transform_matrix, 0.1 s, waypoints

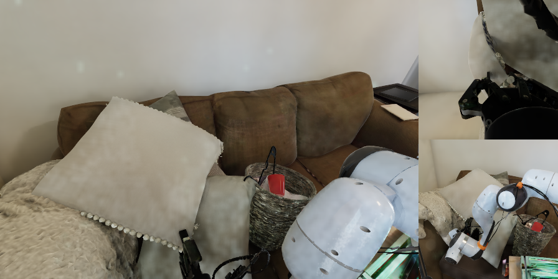R 395 579 418, 99 -12 8, 10 11 -99, 59. Camera 71 717 1019, 69 -44 -57, -51 -86 6
matrix: -0.108 0.095 0.990 0.395 -0.987 0.111 -0.118 0.579 -0.121 -0.989 0.082 0.418; gripper: 0.059

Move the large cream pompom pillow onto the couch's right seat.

matrix: -0.098 0.062 0.993 0.397 -0.988 0.110 -0.104 0.580 -0.116 -0.992 0.050 0.441; gripper: 0.019
